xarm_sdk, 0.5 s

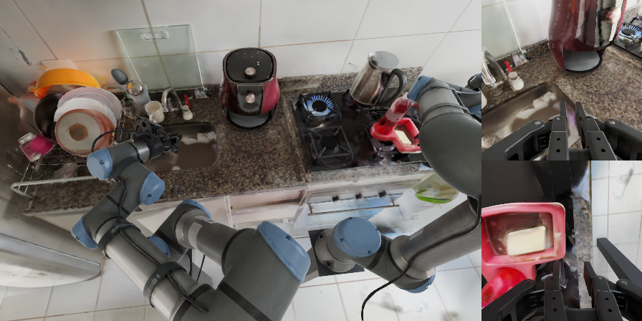R 340 -694 173, 1 9 -100, -100 10 0, 30. L 401 231 261, 67 -47 -57, -58 -81 -1, 13. Camera -148 41 968, 51 -3 -86, -10 -99 -2
right.set_servo_cartesian([340.1, -694.4, 172.9, 180.0, 5.4, -95.5])
right.set_gripper_position(292)
left.set_servo_cartesian([400.7, 230.7, 260.7, -179.2, -55.2, -36.1])
left.set_gripper_position(125)

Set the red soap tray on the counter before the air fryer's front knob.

right.set_servo_cartesian([348.9, -696.5, 146.1, 180.0, 5.4, -95.0])
left.set_servo_cartesian([400.8, 230.7, 260.9, -179.3, -55.1, -35.9])
left.set_gripper_position(121)
